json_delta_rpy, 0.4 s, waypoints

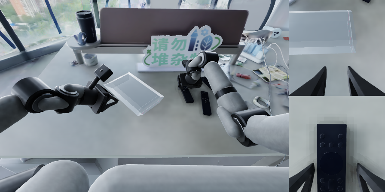R 634 -164 15, 38 5 -92, 12 -99 0, 62. L 426 170 130, 51 -57 -64, -74 -67 1, 30. Base. Camera 62 59 517, 70 -1 -71, 1 -100 2

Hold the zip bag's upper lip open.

{"right": {"position": {"x": -3.1, "y": -0.7, "z": 29.5}, "rotation": {"roll": 0.5, "pitch": -0.4, "yaw": 0.2}, "grip": 0.70}, "left": {"position": {"x": -0.1, "y": 0.0, "z": 0.1}, "rotation": {"roll": -0.1, "pitch": 0.0, "yaw": 0.0}}}
